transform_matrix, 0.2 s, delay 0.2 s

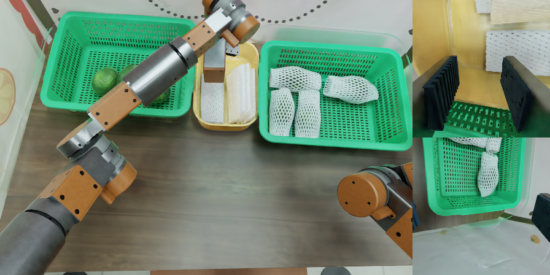R 432 -337 270, 47 22 -85, 88 -5 47, 88. L 650 62 95, 22 -4 -98, -98 4 -22, 33. Camera 186 106 823, 34 -3 -94, -2 -100 2
right matrix: -0.059 0.879 0.474 0.432 0.974 -0.053 0.219 -0.337 0.218 0.474 -0.853 0.270; gripper: 0.088
left matrix: -0.052 -0.975 0.215 0.650 -0.998 0.044 -0.042 0.062 0.031 -0.217 -0.976 0.095; gripper: 0.033

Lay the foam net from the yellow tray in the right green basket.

right matrix: -0.058 0.879 0.474 0.432 0.974 -0.054 0.219 -0.337 0.218 0.474 -0.853 0.270
left matrix: -0.047 -0.972 0.229 0.663 -0.998 0.037 -0.046 0.063 0.036 -0.230 -0.972 0.073; gripper: 0.028
